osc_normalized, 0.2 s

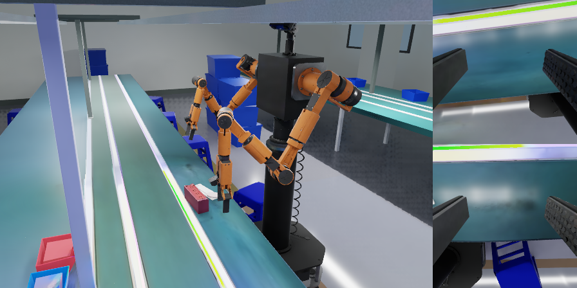R 380 -406 208, 27 -1 -96, -2 -100 0, 72. L 466 371 202, 0 -2 -100, -12 -99 2, 72. Camera 850 1348 827, -32 -88 -34, -94 34 0

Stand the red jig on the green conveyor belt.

[0.000, 0.000, 0.000, 0.000, 0.000, 0.000, -0.99, 0.121, -0.346, -0.136, -0.084, -0.088, -0.396, -0.98]
